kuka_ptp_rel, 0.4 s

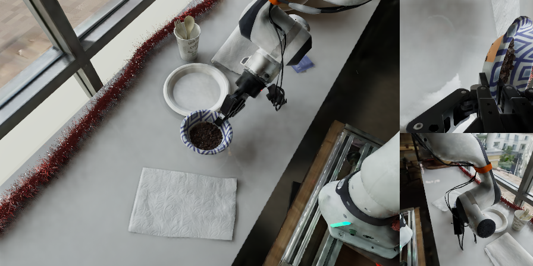R joints -39 18 11 -142 63 119 -68, 410 -16 57, 20 81 -55, 11 54 84, 11. Camera 247 339 750, 25 -37 -89, -84 -54 -1

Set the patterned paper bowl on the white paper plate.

PTP_REL {A1 -0.72, A2 2.36, A3 -1.58, A4 4.73, A5 2.03, A6 1.67, A7 3.26}
GRIP(11.9)
